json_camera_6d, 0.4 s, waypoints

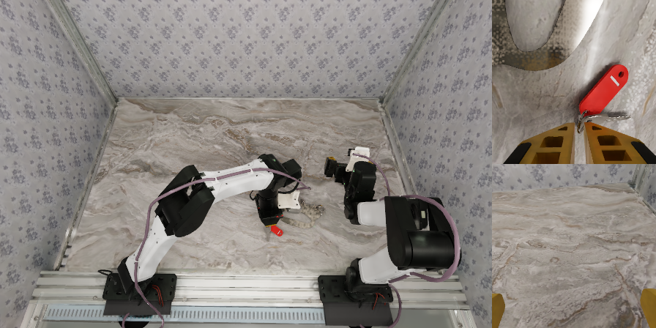R 337 -10 924, 14 -58 81, 99 11 -9, 93. L 72 181 881, 7 72 69, 18 67 -72, 4. Camera 871, 0 -53 -85
{"right": {"position": [0.337, -0.010, 0.924], "rotation": [0.042, -0.810, -0.586, 0.990, 0.114, -0.087], "gripper": 0.093}, "left": {"position": [0.072, 0.181, 0.881], "rotation": [0.981, -0.175, 0.088, 0.183, 0.667, -0.722], "gripper": 0.004}}

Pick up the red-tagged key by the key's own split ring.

{"right": {"position": [0.337, -0.010, 0.924], "rotation": [0.042, -0.809, -0.586, 0.990, 0.115, -0.087], "gripper": 0.093}, "left": {"position": [0.054, 0.189, 0.874], "rotation": [0.949, -0.136, 0.284, 0.265, 0.831, -0.489], "gripper": 0.000}}
